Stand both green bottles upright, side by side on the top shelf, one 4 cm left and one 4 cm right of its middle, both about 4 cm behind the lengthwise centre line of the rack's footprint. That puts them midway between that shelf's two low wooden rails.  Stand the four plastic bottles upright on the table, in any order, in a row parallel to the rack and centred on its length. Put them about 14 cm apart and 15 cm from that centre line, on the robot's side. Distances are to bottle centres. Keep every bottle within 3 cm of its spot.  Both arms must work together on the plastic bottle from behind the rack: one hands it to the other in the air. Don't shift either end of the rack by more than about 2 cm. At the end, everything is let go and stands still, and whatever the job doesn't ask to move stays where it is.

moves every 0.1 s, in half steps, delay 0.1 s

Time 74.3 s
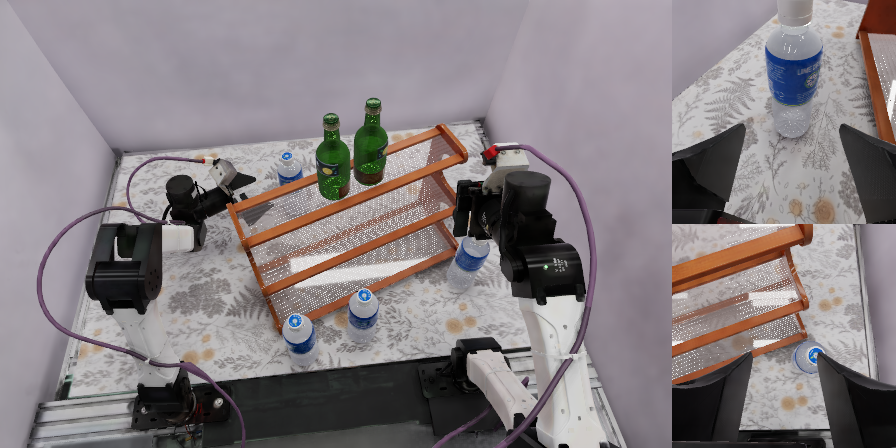C557 R561657361492550586600500509060 L451703408582507557557497418092

hold
L500494502
L500492502
L500492502
L500490502
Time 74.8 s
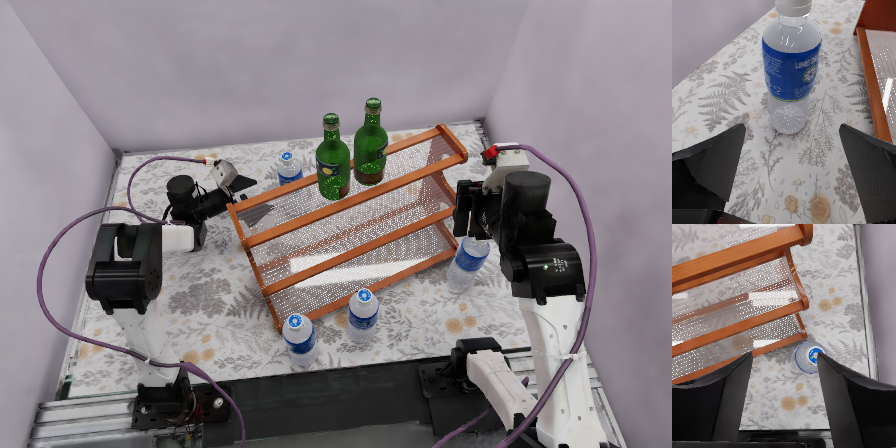C557 R561657361492550586600500509060 L451704408582508556557495418092

L500490502
L500490502
L500490502
L500490502
L500490502
L500492502
L500492502
L500492502
L500492502
L500492502
L524498518
L549504535
L551506537
L566528543
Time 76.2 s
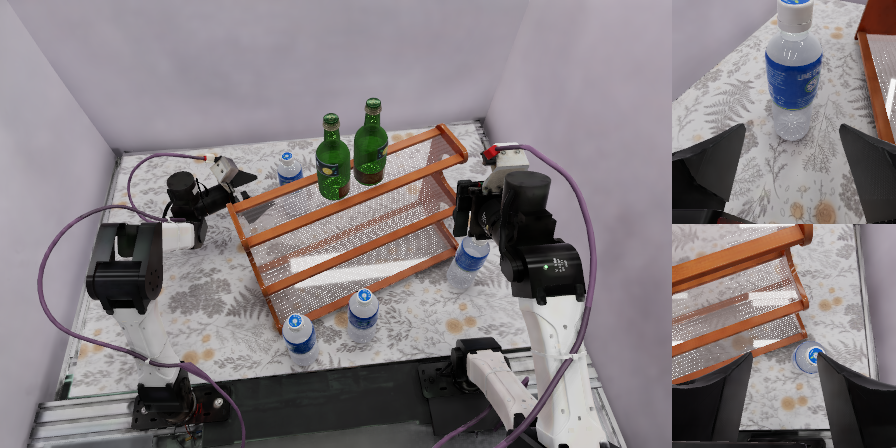C557 R561657361492550586600500509060 L453700410583506556556499417092

L570552545492496499500
L556552544490494499500
L550548539490492499500
L543540534490492499500
L533536531492492499500
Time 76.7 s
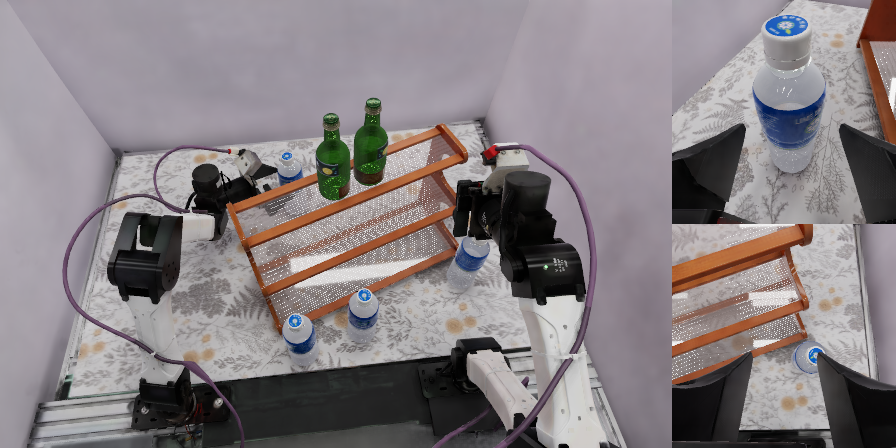C557 R561657361492550586600500509060 L464703417584506554554501416092

L532538527490494499500
L525544516486494499500
L521544514486494499500
L515542510486494499500
L513542507486496499500
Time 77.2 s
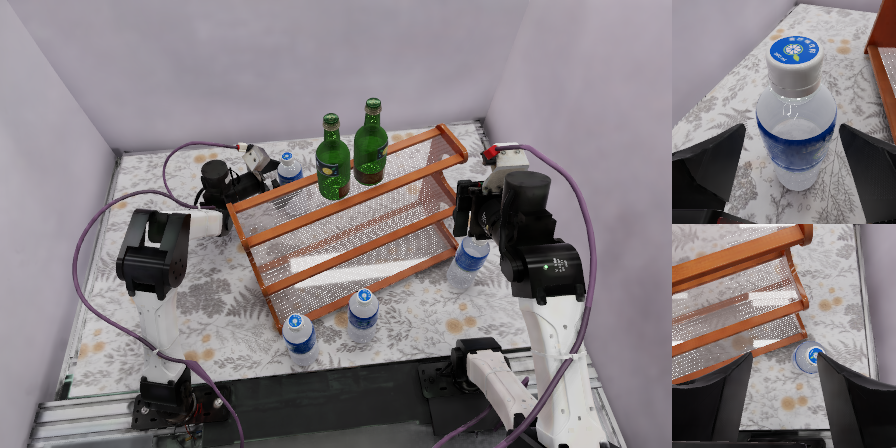C557 R561657361492550586600500509060 L468702420583504555555503417092

L512542505486496499500
L510542503486496499500
L510542503486496499500
L510542503486496499500
L510538503486496499460
L508524501490498499460
